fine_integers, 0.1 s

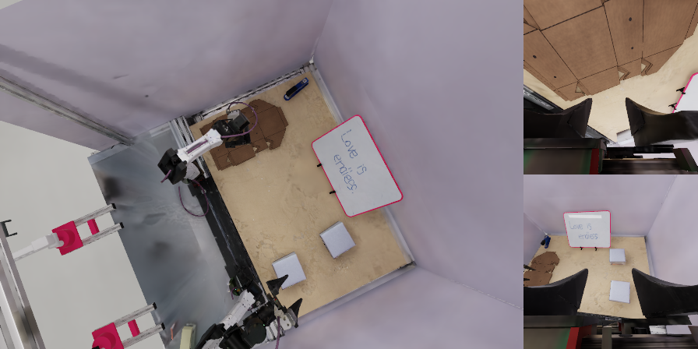R 196 -277 454, 97 8 -21, 7 -100 -6, 89. L 274 331 113, 22 4 -97, 93 -32 20, 70. Camera 236 43 1490, 4 8 -100, 89 -45 0
19570,-27704,45394,-23730,-242,-19157,8900,27375,33127,11283,24609,17643,3078,7013

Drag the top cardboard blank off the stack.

19574,-27708,45407,-23726,-241,-19165,8900,22147,31441,9445,23873,19673,1080,7120
